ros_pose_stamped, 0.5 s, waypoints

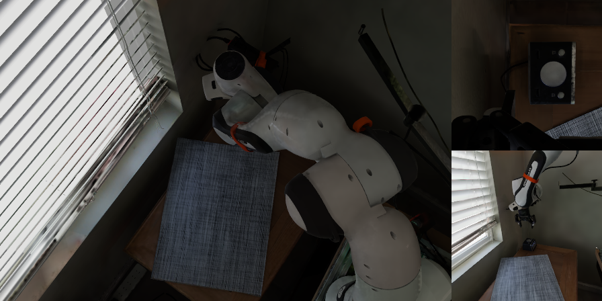R 522 -364 184, -2 -24 -97, -100 7 0, 87. Camera 300 131 1474, 14 -24 -96, -87 -50 0
pose: {position: {x: 0.5224, y: -0.3642, z: 0.1845}, orientation: {x: 0.676, y: -0.727, z: 0.081, w: 0.090}}
gripper: {position: 0.0869}

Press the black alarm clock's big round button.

pose: {position: {x: 0.5240, y: -0.3653, z: 0.1836}, orientation: {x: 0.676, y: -0.727, z: 0.082, w: 0.090}}
gripper: {position: 0.0873}
